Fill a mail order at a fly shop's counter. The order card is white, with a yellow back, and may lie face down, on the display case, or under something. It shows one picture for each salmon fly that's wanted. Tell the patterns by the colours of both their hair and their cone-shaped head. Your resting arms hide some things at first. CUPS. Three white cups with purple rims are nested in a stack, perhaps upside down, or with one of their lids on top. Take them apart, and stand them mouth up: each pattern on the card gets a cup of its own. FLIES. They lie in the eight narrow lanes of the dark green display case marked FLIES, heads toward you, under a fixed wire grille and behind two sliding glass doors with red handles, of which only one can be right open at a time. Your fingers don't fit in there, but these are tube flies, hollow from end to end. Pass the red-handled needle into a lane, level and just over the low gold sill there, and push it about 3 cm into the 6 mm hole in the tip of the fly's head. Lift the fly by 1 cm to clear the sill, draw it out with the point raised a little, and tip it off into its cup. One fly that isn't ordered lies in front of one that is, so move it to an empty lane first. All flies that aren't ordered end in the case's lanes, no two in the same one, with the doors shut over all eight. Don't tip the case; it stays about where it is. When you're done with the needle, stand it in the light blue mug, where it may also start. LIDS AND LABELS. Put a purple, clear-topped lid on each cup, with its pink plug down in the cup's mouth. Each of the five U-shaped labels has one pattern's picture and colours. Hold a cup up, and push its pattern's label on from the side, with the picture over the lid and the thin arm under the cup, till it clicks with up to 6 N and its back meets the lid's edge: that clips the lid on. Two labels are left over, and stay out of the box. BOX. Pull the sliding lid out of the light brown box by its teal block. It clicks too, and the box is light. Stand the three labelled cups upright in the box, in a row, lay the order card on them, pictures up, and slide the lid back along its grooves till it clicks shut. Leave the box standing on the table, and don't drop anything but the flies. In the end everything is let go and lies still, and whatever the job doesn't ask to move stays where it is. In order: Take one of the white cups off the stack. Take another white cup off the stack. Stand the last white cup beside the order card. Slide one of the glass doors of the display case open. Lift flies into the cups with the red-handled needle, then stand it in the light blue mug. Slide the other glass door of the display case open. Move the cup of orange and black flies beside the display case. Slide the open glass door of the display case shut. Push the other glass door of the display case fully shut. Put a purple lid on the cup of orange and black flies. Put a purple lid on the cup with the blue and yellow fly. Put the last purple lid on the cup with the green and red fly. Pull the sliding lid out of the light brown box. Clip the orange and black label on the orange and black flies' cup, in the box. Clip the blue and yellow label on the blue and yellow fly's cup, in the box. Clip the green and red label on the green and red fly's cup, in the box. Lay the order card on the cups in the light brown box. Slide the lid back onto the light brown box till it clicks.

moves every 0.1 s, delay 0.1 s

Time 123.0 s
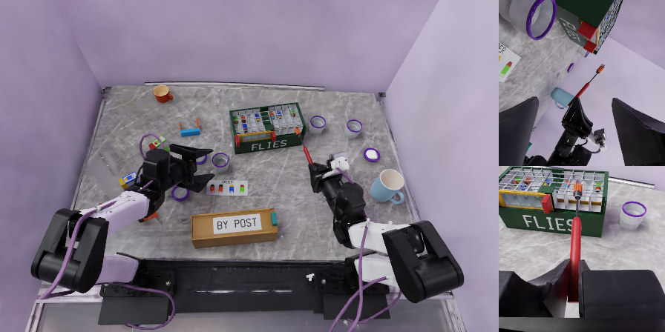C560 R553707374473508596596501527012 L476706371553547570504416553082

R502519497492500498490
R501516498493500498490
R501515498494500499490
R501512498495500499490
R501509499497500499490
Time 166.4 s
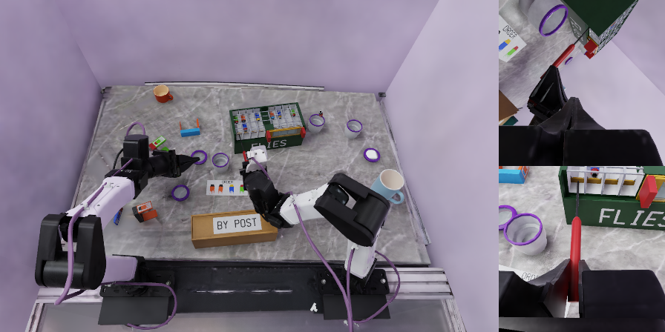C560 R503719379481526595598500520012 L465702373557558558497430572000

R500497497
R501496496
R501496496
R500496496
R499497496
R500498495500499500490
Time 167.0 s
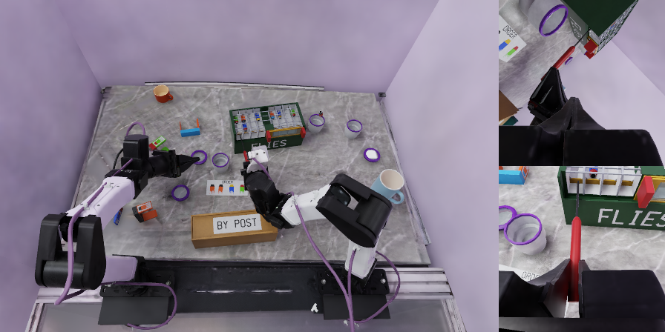C560 R504718378481526595598500520012 L465702373557558558497430572000

R500498495
R500497495
R499497495
R499498495
R500498495
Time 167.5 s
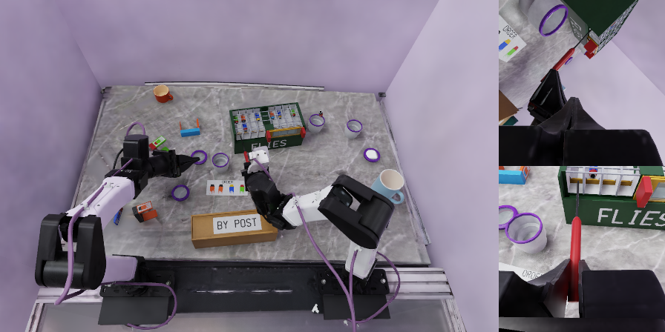C560 R504717377480526595598500520012 L465702373557558558497430572000

R499497496501499500490
R499496497501500501490
R498496497502500502490
R498495498
R498495499
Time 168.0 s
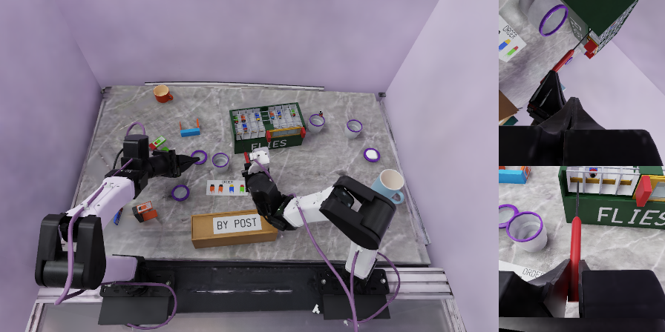C560 R505717377480525595598500521012 L465702373557558558497430572000

R498495499
R498495499
R498496499
R499496499
R499497500
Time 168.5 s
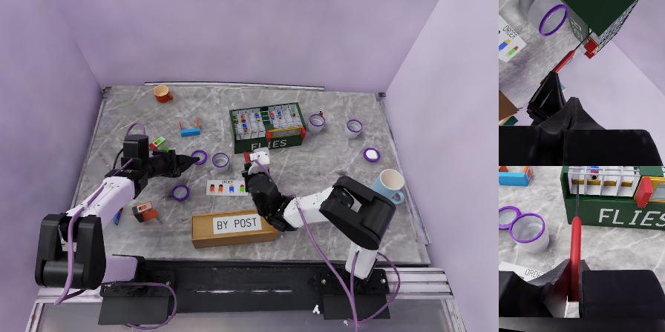C560 R504716376479524595598502521012 L465702373557558558497430572000

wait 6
R500500501
hold
R500499502
R500499502
R500499502
R500499503
R500499503
R500499503
R500499503
R499499503
R498499503500500500490
R498499503
R499499503
R499499504
R499499504
R499500504
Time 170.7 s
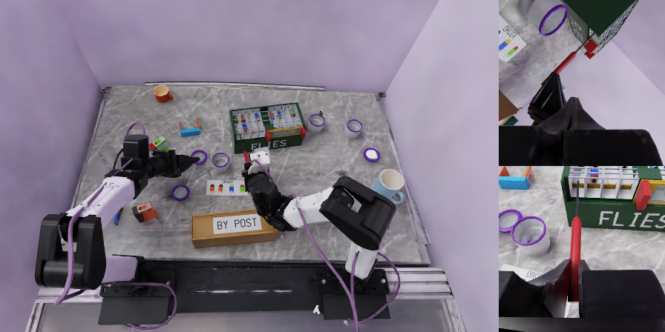C560 R504715377480523595598502520012 L465702373557558558497430572000

R499501502
R499503501
R500504500
R500504501
R500504501
R500504501
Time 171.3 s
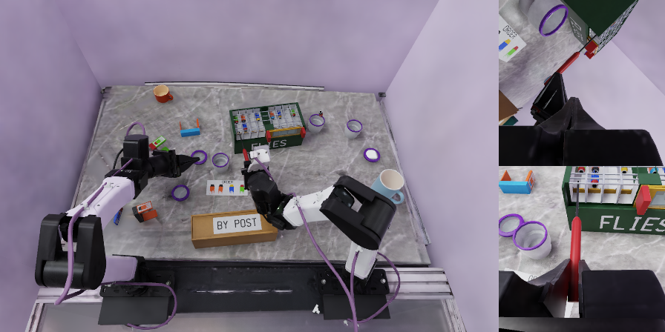C560 R504714378480522595598503520012 L465702373557558558497430572000

R499503502500501499490
R499504502
R500504502
R501504501
R501504502
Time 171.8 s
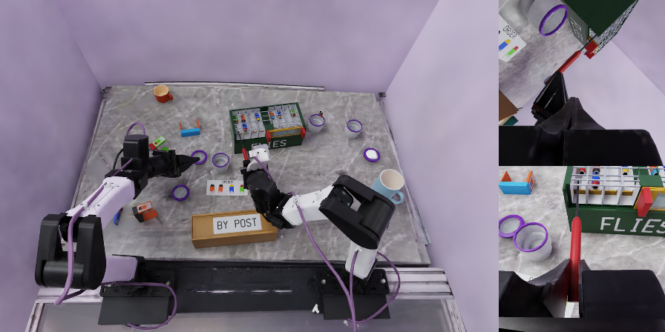C560 R503714378480522595598503520012 L465702373557558558497430572000

R501504502
R500504503
R500504503
R500504504
R500504504500502500490
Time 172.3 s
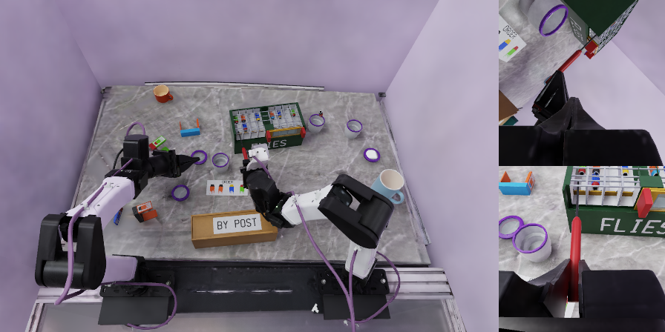C560 R503714379480522595598503520012 L465702373557558558497430572000

R500505504
R499505504
R499504504
R500504505
R500504505
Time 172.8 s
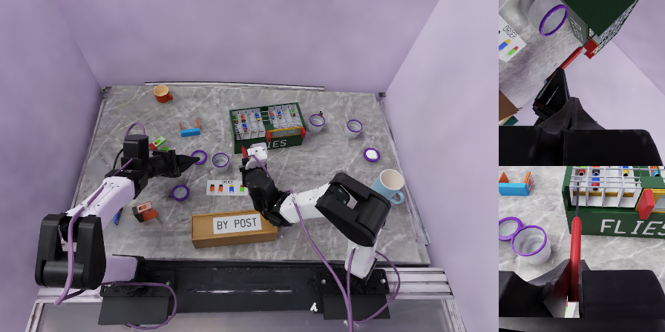C560 R502715381481522596598502519012 L465702373557558558497430572000

R500504505
R499504505500502500490
R498503505
R498504505
R499505505
